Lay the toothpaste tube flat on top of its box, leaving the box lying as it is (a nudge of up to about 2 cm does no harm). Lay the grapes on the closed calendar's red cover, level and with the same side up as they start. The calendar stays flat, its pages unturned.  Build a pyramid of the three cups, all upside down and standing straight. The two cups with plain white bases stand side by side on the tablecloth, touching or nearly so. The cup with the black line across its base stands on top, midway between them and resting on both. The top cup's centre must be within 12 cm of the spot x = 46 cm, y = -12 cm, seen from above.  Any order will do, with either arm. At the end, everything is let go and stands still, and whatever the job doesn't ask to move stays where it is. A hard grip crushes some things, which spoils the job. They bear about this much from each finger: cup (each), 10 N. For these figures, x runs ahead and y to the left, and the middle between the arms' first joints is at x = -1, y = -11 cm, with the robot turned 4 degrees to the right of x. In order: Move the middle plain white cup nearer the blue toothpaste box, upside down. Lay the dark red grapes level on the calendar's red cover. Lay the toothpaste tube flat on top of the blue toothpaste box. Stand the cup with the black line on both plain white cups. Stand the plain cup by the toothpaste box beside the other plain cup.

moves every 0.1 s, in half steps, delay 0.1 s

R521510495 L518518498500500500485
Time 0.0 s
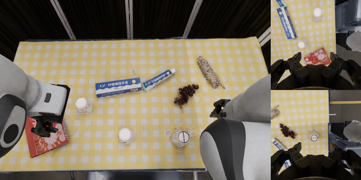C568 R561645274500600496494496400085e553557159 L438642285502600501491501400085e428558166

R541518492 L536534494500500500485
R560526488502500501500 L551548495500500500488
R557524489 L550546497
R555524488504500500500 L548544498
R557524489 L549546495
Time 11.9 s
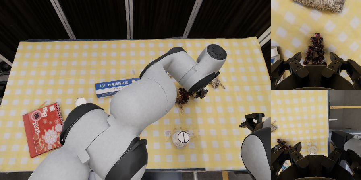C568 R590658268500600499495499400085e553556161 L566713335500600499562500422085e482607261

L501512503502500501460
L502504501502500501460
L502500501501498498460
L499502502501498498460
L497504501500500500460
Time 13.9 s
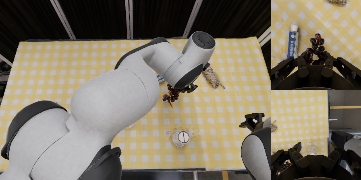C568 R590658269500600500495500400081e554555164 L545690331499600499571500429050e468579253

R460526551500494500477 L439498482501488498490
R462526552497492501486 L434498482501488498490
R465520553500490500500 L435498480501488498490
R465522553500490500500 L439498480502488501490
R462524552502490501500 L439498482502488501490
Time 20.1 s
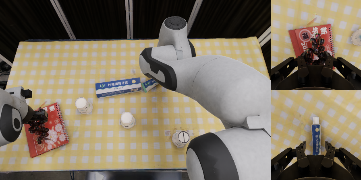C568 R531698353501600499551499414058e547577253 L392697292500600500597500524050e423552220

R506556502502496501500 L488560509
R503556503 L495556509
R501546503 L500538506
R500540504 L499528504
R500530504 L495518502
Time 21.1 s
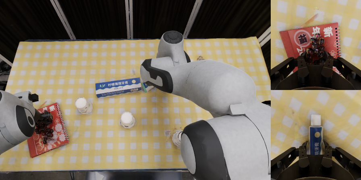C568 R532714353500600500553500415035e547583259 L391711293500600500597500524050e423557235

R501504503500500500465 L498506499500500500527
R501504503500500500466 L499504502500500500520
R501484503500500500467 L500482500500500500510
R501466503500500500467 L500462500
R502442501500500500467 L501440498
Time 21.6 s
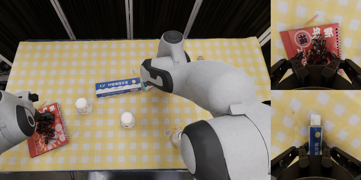C568 R532712354501600500553500415033e548582257 L390709293500600500597500524076e423556232

R501432498 L501434496
R494436498 L500432496
R486440497 L502432494
R469448497499504502490 L502432494
R455454496500510500490 L500432496
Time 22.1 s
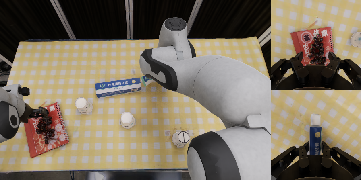C568 R530696353500600500552500414033e547576252 L391691294500600500597500524076e423551215

R441470498500512500490 L498462495
R439480497500514500490 L499488497
R441488498498514499490 L501508496
R441492499498514499490 L502502501
R436496500500514500490
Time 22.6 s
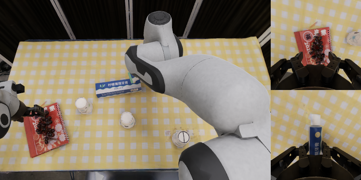C568 R514690352500600499540499408033e542574250 L390687293500600500597500524076e423550208

R436500500500514500490
R439500499500514500490
R438498501500514500490
R438498501500514500490
R439500499500514500490
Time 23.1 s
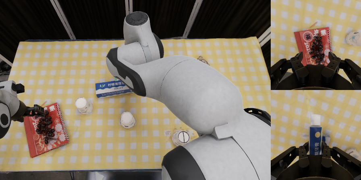C568 R497691351500600500528500404033e536577251 L391686293500600500597500524076e423550208

R442500500500514500490
R453500500500512500490
R463498501500508500490
R482498504
R482500502500504500490
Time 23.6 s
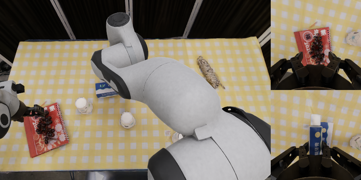C568 R485691351500600500519500402033e531580251 L391686293500600500597500524076e423550208

R480500501
R477498500
R481498499498502499490
R489498502
R486498503500502500490
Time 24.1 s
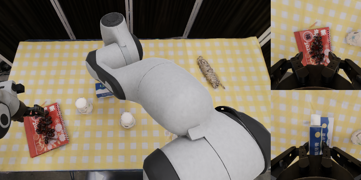C568 R481691351501600499517499401033e529581252 L391686293500600500597500524076e423550208

R483498500
R485498499500502500490
R493500502
hold
hold
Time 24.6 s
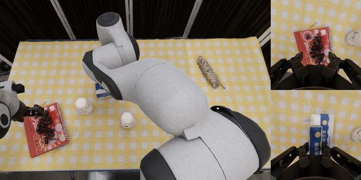C568 R479691351501600499516499401033e528582252 L391686293500600500597500524076e423550208

hold
hold
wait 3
R503514480
R504528459
R506540449
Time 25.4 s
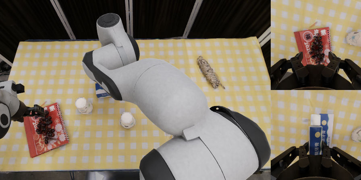C568 R479694347501600499516499401033e528582251 L391686293500600500597500524076e423550208

R506538453
R505532470
R503526480
R502518490
R501514496
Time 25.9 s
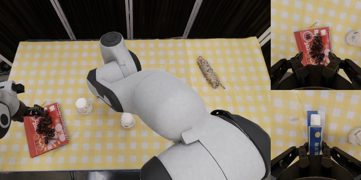C568 R480702339500600499516499401033e528579249 L391686293500600500597500524076e423550208

R500510500
R500504500
R500502500502500501525 L520502509500508500494
R500502500502500501525 L540504519500514500494
R500502500500500500525 L556504527500522500500
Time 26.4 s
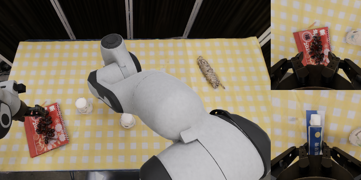C568 R480703340500600500516500401041e528579249 L395686295500600500598500518070e424550208

R501502498500500500517 L556506527500526500500
R500482500500500500508 L552506527500528500500
R500464500 L554506528500528500500
R501442496 L554506528501528498500
R501436496 L554506528501528498500
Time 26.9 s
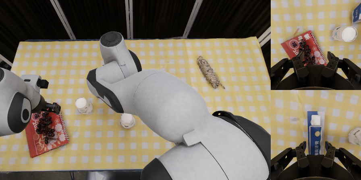C568 R480696340500600500516500401058e529576247 L409687301500600500600500492070e426551212

R515448482500498500512 L552506527500526500500
R530460471500496500512 L554506528500526500500
R546480457500492500509 L555506529500528500500
R548492456500490500500 L554506528499528497500
R550502452500490500500 L554506528498528499500
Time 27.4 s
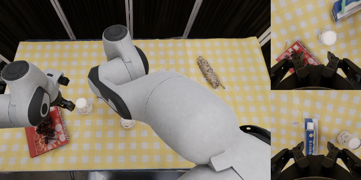C568 R488687333501600499521499402070e534568239 L423688307500600500594500466070e429551217

R547504453500490500500 L554506528500528500500
R549500454502488501500 L555506529500524500500
R549500454501488503500 L554506528501518498500
R550502452499490502500 L532506518499508497500
R547502453499490502500 L509504505
